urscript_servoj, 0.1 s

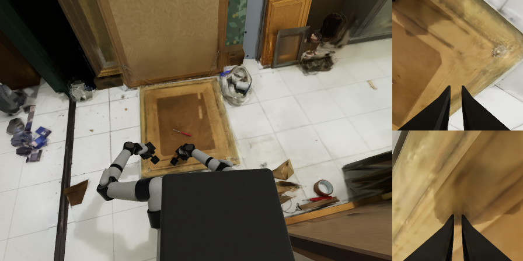R joints -25 -9 -49 -51 -70 0 -70, 453 87 46, 0 0 -100, 72 70 0, 10. L joints -31 60 -43 -87 -44 -35 -48, 443 297 157, 13 -16 -98, -63 75 -21, 14. Camera -147 19 1417, 51 -2 -86, -5 -100 -1
servoj([-0.4297, -0.1644, -0.8539, -0.8876, -1.2246, 0.0051, -1.2211]) # right
rq_move(228) # right
servoj([-0.5455, 1.0442, -0.7456, -1.5151, -0.7599, -0.6056, -0.8375]) # left
rq_move(215) # left

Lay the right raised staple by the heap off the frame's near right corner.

servoj([-0.4322, -0.1458, -0.8680, -0.9204, -1.2064, 0.0251, -1.2341]) # right
rq_move(236) # right
rq_move(214) # left
